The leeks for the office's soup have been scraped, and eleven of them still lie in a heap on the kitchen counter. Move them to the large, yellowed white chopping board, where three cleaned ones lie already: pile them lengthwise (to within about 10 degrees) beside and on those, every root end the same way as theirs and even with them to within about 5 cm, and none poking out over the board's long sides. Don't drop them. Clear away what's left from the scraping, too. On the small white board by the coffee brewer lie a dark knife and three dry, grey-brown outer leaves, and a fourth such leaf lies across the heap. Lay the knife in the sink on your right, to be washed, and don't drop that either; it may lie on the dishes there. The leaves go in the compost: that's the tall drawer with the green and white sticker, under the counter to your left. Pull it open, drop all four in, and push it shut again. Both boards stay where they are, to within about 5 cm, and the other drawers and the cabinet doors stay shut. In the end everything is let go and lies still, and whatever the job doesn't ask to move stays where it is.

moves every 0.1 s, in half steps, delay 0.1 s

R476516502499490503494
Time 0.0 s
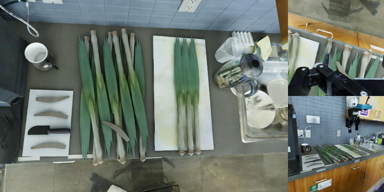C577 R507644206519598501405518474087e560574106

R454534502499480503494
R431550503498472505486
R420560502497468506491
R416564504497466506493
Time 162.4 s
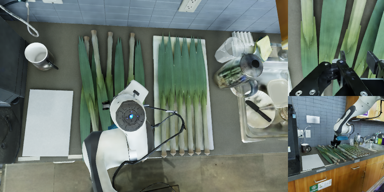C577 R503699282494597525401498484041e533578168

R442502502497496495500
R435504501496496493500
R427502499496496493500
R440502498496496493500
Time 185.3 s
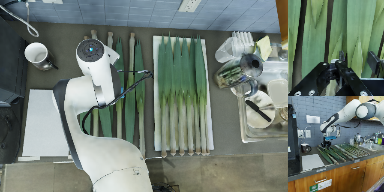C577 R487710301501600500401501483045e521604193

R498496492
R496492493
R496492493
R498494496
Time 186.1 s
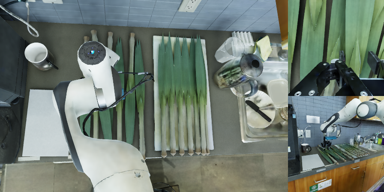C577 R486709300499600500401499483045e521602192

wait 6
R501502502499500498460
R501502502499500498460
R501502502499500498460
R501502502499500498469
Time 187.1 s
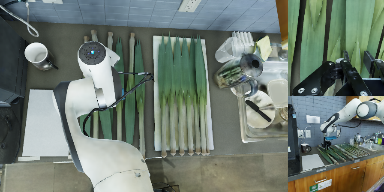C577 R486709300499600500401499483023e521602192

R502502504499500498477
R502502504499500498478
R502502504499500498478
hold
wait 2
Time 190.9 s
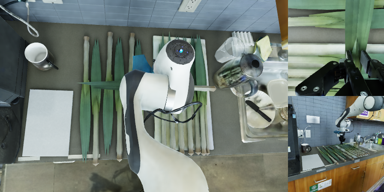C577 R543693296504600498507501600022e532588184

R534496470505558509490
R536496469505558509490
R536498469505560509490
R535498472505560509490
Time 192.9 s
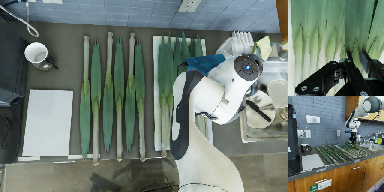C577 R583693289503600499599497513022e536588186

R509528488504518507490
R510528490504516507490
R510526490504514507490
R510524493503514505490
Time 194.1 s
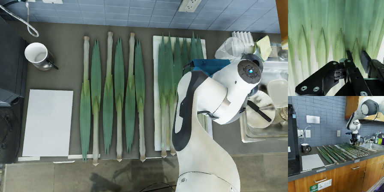C577 R587699288502600498600498503022e536591189

R494506494505504504490
R494504494505504504490
R493502495
R493498495
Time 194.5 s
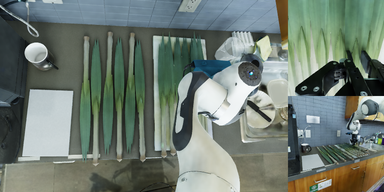C577 R588700288501600500600499501022e536591188

R493496495
R494496497
R495496498
R496498500
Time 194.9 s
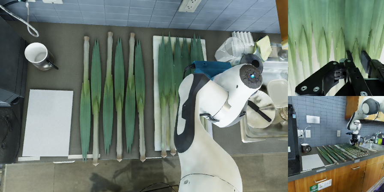C577 R587699287500600500600500501022e536590188

R498500501
hold
hold
hold
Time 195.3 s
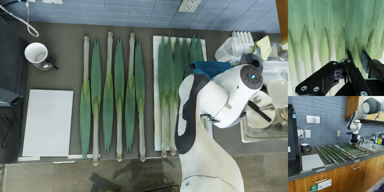C577 R586699287499600501600501501022e537589187

R504500500
R504500500
R504500500
R504500500
R499514512
R496528522
R496538522
R501544522
R506534520
R506522520
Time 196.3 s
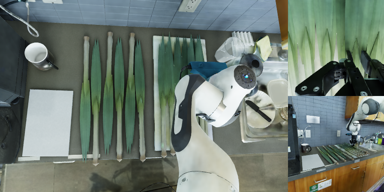C577 R585704288500600500600500501022e536591189

R506512520500500500514
R504506520500500500510
R503506519501500502510
R503508514
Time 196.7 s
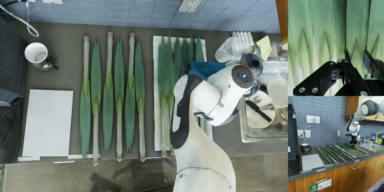C577 R586704289501600501600499501032e536592190

R501510506
R500508500
R497504495
R497500495
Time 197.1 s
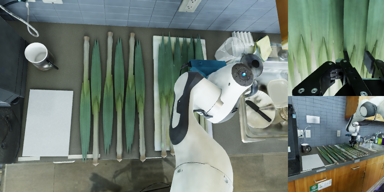C577 R586706291500600500600500501032e536594192

R497498495
R498498496
R499496498
R499474498
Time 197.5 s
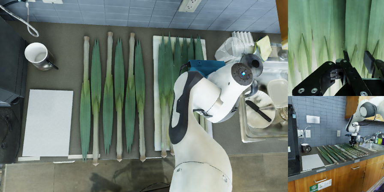C577 R586706290500600500600500501032e536594192

R499452498
R501432497
R501418493
R486436487499484498500
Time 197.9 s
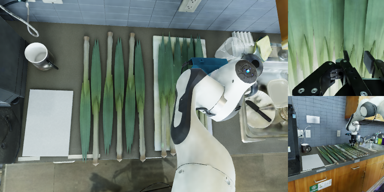C577 R586700292499600500600501502032e536593191

R474460485499468498500e496472468
R465484480498456496500e496476471
R464496479498448496500
R464500476498446496500
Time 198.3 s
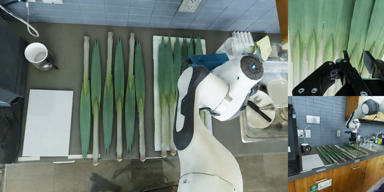C577 R583695292499600501598501520032e537590188

R463500474499446498500
R462498475499444498500
R460496476502444499500
R461496478502444499500
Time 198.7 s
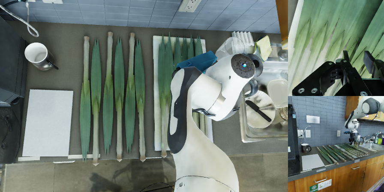C577 R578696291500600499588501547032e536589187

R461496478504444498500
R462496480504444498500
R462496480504444498500
R460498481504442500500
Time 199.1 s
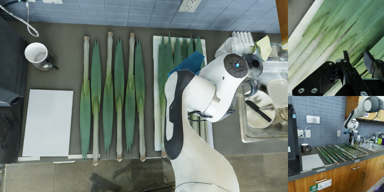C577 R573695290500600498572501570032e537587185

R460498481504442500500
R462498480504442498500
R464498479504444498500
R464498479504444498500
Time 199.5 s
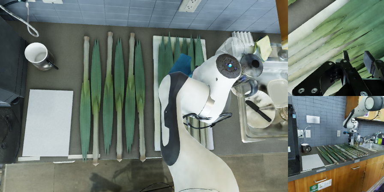C577 R567695290500600498548502587032e538586183

R465500480504444498500
R465500480504444498500
R465500480504442498500
R465500480504442498500
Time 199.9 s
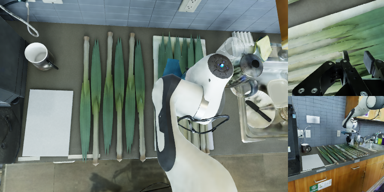C577 R562695289500600498522502598032e538585182

R465502480504442500500
R467504481504444500500
R469506480504444498500
R469508480504444498500
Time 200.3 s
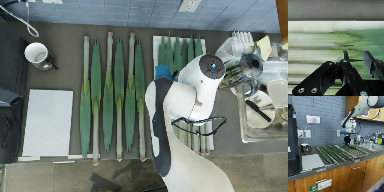C577 R556695289499600498493502600032e538584181

R469510480504442498500
R470510482504442498500
R470510482504442498500
R470510482504444498500e520484482
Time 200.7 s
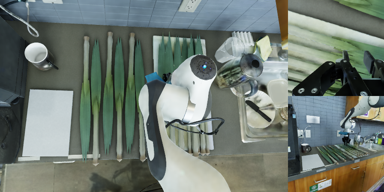C577 R551696288499600498465501594032e539583180

R470510482505444497500e520484482
R470510482505444497506
R471510479504442500506
R469510480504442498505
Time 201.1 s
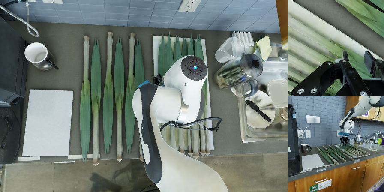C577 R546698288499600498440501580038e540583180

R470512482504442498500
R470512482505442497500
R470512482505442497500
R472514481505442497500
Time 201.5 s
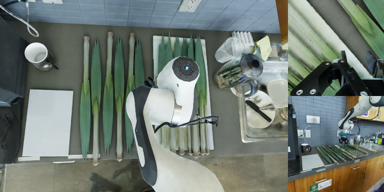C577 R541699287499600498420500560039e540583180

R472514481505442497500
R472516481505442497500
R472518481505442497500
R474520482504446495500
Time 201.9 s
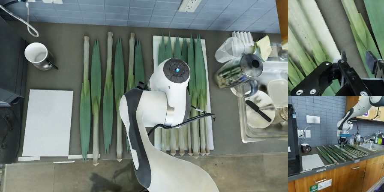C577 R536701287498600499406499534039e539583180

R479518482504452495500
R483518484504460495500
R491514487504472495500
R493514488504474495500
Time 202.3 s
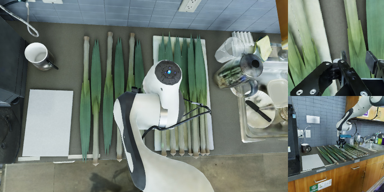C577 R531703286498600498401499514039e539583180

R494516489504474495500
R492518489504472495500
R490520490504470495500
R495518491504478495500
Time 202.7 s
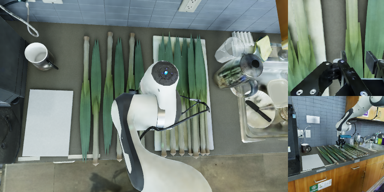C577 R529704285498600498400498502039e539583180

R500516491504486495500
R505514493504492495500
R506514494504494495500
R506514494504496495500
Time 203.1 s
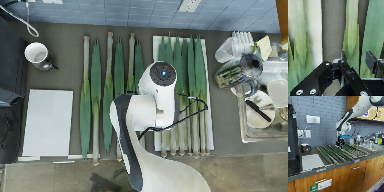C577 R529704285498600498400498497039e539583180

R505514493504496495500
R502512492503496496500
R501506493
R500500496
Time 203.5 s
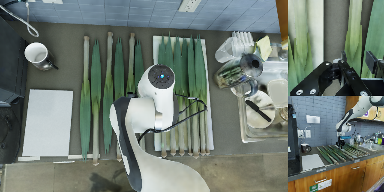C577 R529706284500600499400500495039e539583180

R501496497
R502494499
R501494497
R501494497
R501496497
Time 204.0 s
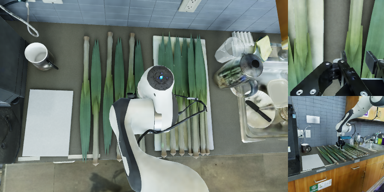C577 R529706284500600500400500495039e539583180

hold
hold
hold
hold
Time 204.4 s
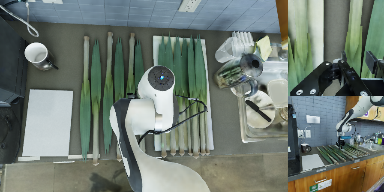C577 R530706284500600500400499495039e539583180

hold
R502514495
R502524490
R503530489502498499500
R502532490
R499526494
R497524499
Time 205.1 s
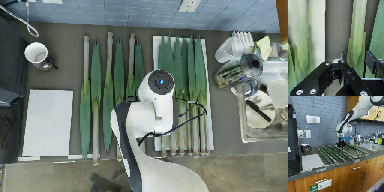C577 R531709281500600500400500495039e539583180

R496524505
R495524507
R496528509
R496526509
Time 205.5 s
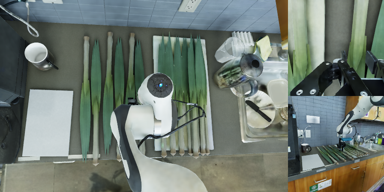C577 R530711281500600500400500495039e539583180

R497524511
R497518511
R495514512
R495512512
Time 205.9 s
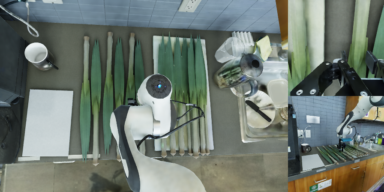C577 R531713280501600500400501495039e538584181

R495512512
R497512511
R496510509
R498504508
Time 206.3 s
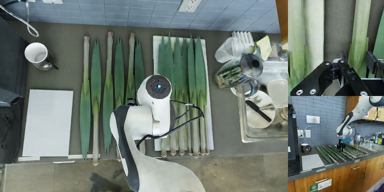C577 R530714281500600501400500494039e538584181

R498500508
R498496508
R498496505
hold
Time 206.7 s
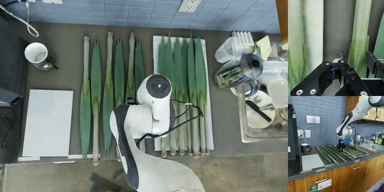C577 R530714282500600501400500494039e538585182

hold
hold
hold
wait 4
R501500497497500499461
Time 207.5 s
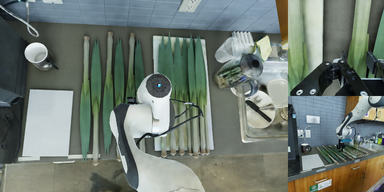C577 R530714282500600501400500494039e538585182

R499500498497500499461
R500500500498500501465
R503500501500500500474
R504500500500500500477
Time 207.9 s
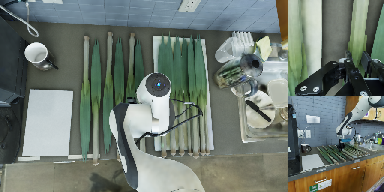C577 R530714282500600500400500494023e538585182

R503500501500500500477
R503500501500500500477
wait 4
R500472500
R500444500
R519410501
R539380502
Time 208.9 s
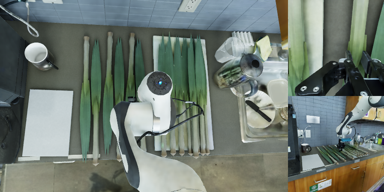C577 R530711283499600499400499494023e539584181

R566386501
R583406498502502499490
R591430496
R567458494
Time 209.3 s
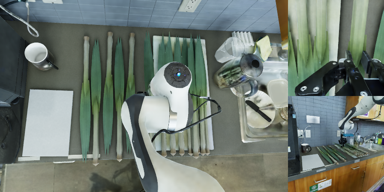C577 R541697285498600500400498495023e544580177

R565474495500500496490
R567482498
R580482500500500496490
R569482502
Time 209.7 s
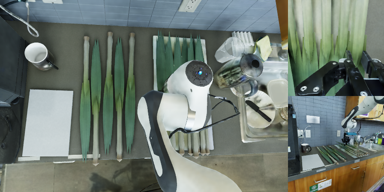C577 R552695285499600499400499496023e547579177

R573486504501500497490
R576490507501500497490
R577492509
R566494510501502497490
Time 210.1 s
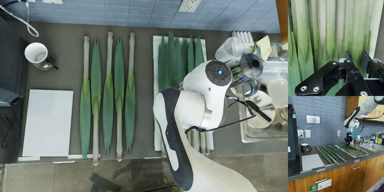C577 R565694285499600499400499497023e550580178

R553504510
R537512510
R525516509
R522516511
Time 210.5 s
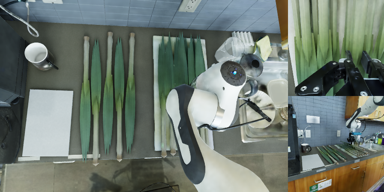C577 R573696285499600499400499498023e551580179

R518512513
R517508514
R515504515
R515504515
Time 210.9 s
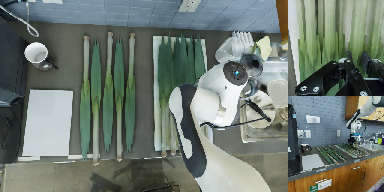C577 R576698285499600497400499498023e552582181

R515504515506500499490
R513502516506500499490
R509500516506500499490
R504498516505500497490
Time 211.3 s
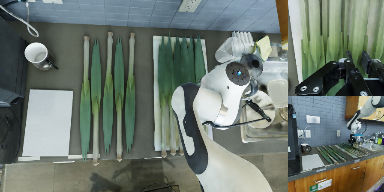C577 R578700285499600497400499498023e552582182

R501496515505500497490
R499496514505500497490
R498496513505500497490
R498496510
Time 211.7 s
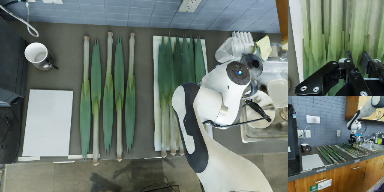C577 R578699286499600498400499498023e552583183

R497496506
R497498504
hold
hold
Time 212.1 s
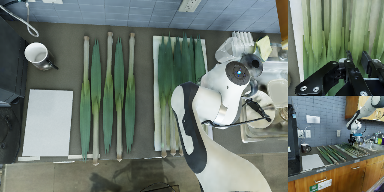C577 R578699287500600500400500497023e551583183

hold
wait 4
R497518499
R496534497
R496544497
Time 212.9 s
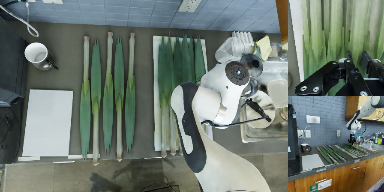C577 R578700288500600500400500498023e551583183

R495548496
R495534496
R495520496
R497508495501498502514
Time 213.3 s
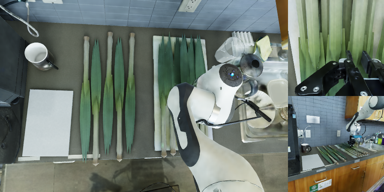C577 R578706288501600499400501499023e550585186

R495502496502498504509
R497502495502498504509
R499500494
R501500493
